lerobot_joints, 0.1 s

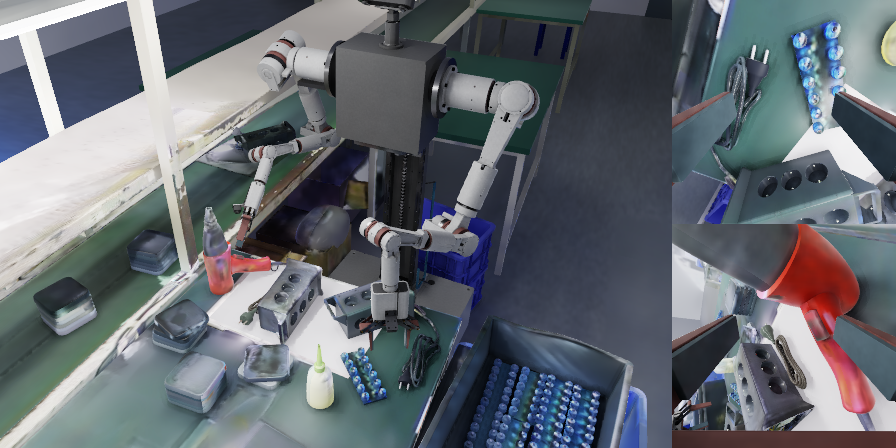R joints 69 -96 -77 -123 25 51 37, 400 -295 135, 81 14 -57, -46 -46 -76, 78. L joints -117 -100 113 -89 0 118 -56, 546 262 107, 0 4 -100, 51 -86 -3, 78. Camera 1499 621 1166, -73 -39 -56, -47 88 0
{"right_j1.pos": 69.1, "right_j2.pos": -95.5, "right_j3.pos": -76.8, "right_j4.pos": -122.5, "right_j5.pos": 25.2, "right_j6.pos": 50.9, "right_j7.pos": 36.9, "right_grip.pos": 100, "left_j1.pos": -116.8, "left_j2.pos": -99.6, "left_j3.pos": 113.3, "left_j4.pos": -89.1, "left_j5.pos": -0.2, "left_j6.pos": 118.1, "left_j7.pos": -55.9, "left_grip.pos": 100}

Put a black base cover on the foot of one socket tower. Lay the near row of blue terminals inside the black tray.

{"right_j1.pos": 70.4, "right_j2.pos": -95.8, "right_j3.pos": -77.6, "right_j4.pos": -122.8, "right_j5.pos": 22.7, "right_j6.pos": 53.3, "right_j7.pos": 36.3, "right_grip.pos": 100, "left_j1.pos": -117.0, "left_j2.pos": -99.6, "left_j3.pos": 114.6, "left_j4.pos": -87.5, "left_j5.pos": -1.3, "left_j6.pos": 116.6, "left_j7.pos": -59.4, "left_grip.pos": 100}
